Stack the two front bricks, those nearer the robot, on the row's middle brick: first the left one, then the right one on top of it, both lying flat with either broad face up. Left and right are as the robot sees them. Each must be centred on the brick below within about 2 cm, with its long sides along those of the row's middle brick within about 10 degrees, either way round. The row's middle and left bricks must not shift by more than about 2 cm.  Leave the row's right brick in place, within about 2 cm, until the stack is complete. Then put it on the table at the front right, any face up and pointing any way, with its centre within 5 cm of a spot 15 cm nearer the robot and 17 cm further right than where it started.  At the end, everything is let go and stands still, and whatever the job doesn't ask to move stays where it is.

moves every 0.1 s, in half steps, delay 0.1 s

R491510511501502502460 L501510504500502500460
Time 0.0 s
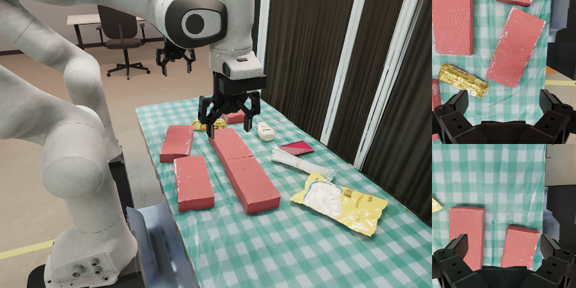C532 R506586395501600500405501468085e393502358 L463588514502600499406501465085e350503475

R479518521503504500460 L501518510499504498460
R455542546504508502460 L503540521496508498460
R432562572508510503460 L503562531494512500460
R411584595510514502460 L501586541493514501462
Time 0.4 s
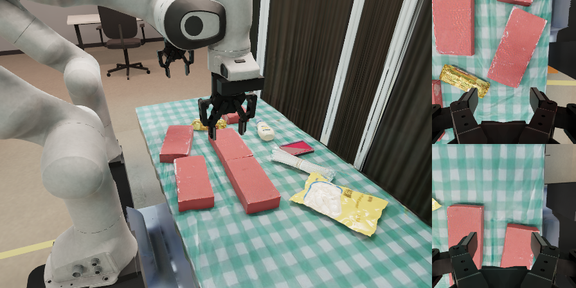C532 R504588398500600501405500469060e392503357 L464589515503600498406502467058e351503476

R398596606513516502460 L499600545493518501472
R393602608513518502460 L498606547493518501481
R394602607511518501469 L496606548493520501491
R397602607513520500478 L492606546493520501500
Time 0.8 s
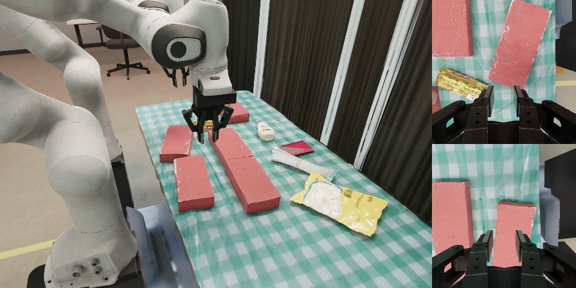C532 R491600414498600506403499475024e391504355 L464601521504600494403502474025e357500480

R401602609513520500487 L492606546493520501500
R404604612514520501500 L490606543493520501500
R405608613513520502500 L488606542491522502500
R411610614511520504500 L489606536491522502500
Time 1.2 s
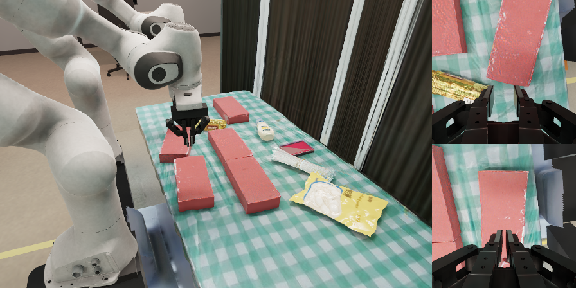C532 R477613431500599514401502484007e394503354 L463614528504599490401502483025e367496485

R413612614510520505500 L488604532491520502500
R416614617509520508500 L488606526490520501500
R414618621509520508500 L485608526490520501500
R422612618508520509500 L484602524490518501500
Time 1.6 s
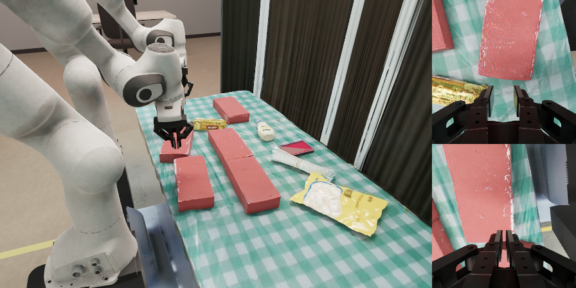C532 R465626448502598521400504492007e406498362 L460627533502599486400501493025e379495492

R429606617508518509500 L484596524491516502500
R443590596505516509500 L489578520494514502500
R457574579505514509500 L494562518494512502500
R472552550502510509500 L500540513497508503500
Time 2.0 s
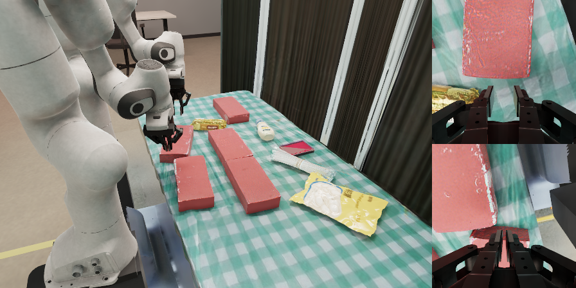C532 R455638462503597525400503499007e422495380 L457639536501598482400501501025e390495497

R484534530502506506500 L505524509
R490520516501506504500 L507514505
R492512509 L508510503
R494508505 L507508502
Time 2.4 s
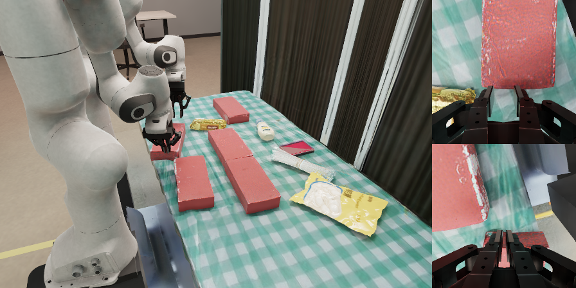C532 R453643467501597526400500502007e429497389 L457642537499598481400500503025e395496498

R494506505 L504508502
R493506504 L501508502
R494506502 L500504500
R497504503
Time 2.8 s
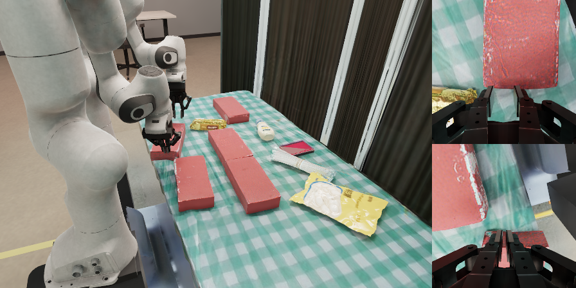C532 R453643467501597526400500503007e429497389 L458643537499598481400500503025e397496499

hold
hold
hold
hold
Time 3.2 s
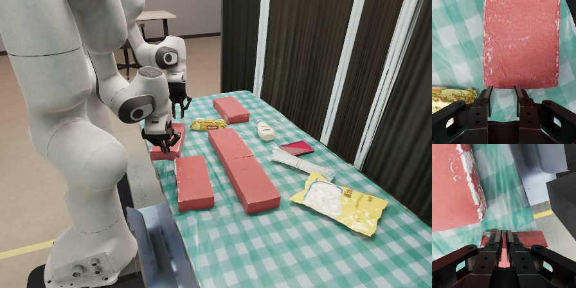C532 R452644468500597526400500503007e430497390 L458644538499598481400500503025e397496499

hold
R492500509499500498539 L488500510496500498520
R483500520499502498539 L476500521492502499520
R475500529499502498536 L465500530489504499517
R472504532500504500527 L458500537486506502508
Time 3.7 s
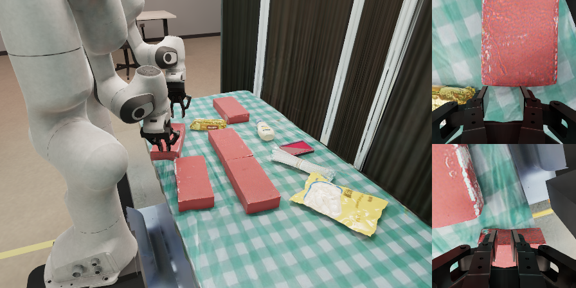C532 R451643470501597526400500504022e430497391 L456644539500598480400501504041e397496499

R480504523500502500519 L467500526487504503500
R491506511500502500511 L479500515490502503500
R500506503 L490500503493502504500
R504504499 L495500497495502504500
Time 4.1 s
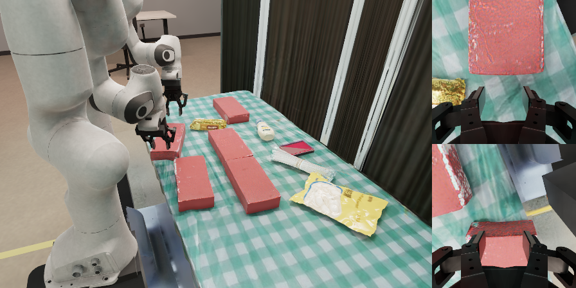C532 R447643473501596526400500506045e431498392 L452644543500597476400502505046e397496501

R506504498 L495500497495502504500
R504502499 L495500494495502504500
L495500497
hold
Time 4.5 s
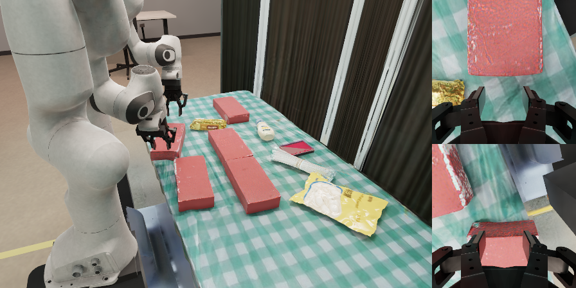C532 R448644473502596526400500506045e431498392 L452644543499597475400501506046e398496501

hold
hold
hold
hold
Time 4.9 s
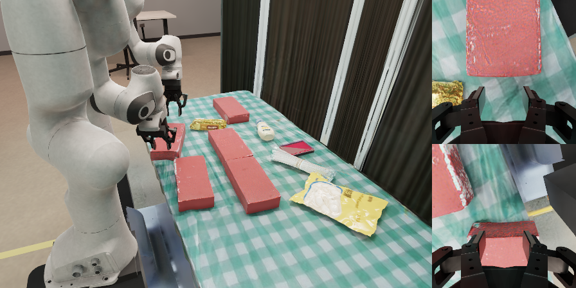C532 R448644473502597526400500506045e431498392 L452644543499597474400500506046e398496501

hold
R504516505500498500500 L503516503500498500500
R506532510 L504532507
R506548510 L504548507
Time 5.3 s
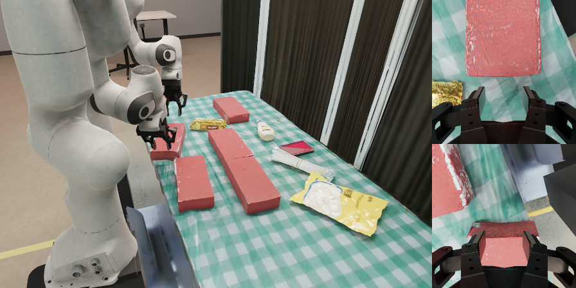C532 R448644473502597526400500505045e432498393 L452644543498596474400500506046e399497501

R503560510 L505560509
R499564508 L505566509
R499564508 L503566510
R499554514 L504558507
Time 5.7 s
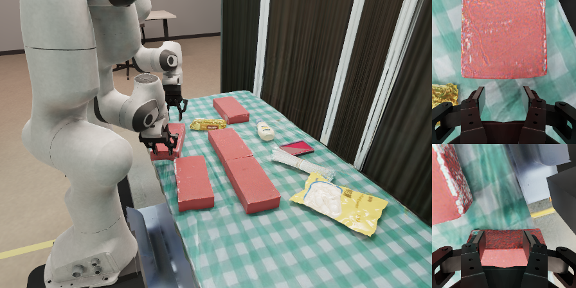C532 R449651473502597526400500505045e437501401 L452651542498596472400500506046e407499503

R502546517 L504550505
R502530527 L502534493506498498500
R502518536 L501522483506498498500
R503502540 L498516473506498498500
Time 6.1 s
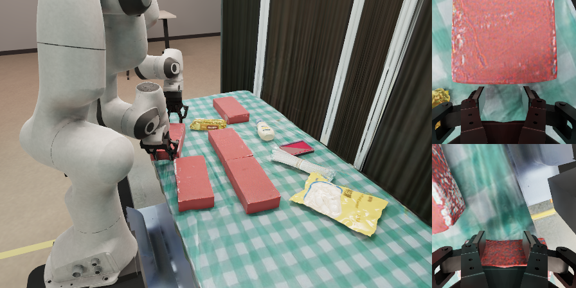C532 R448658475501597525400500506045e440505408 L452658541498596471400499506046e414502505

R501492541 L493514467506498498500
R502490533 L488512465506496498500
R500486534 L485512461
R500484534 L485510461
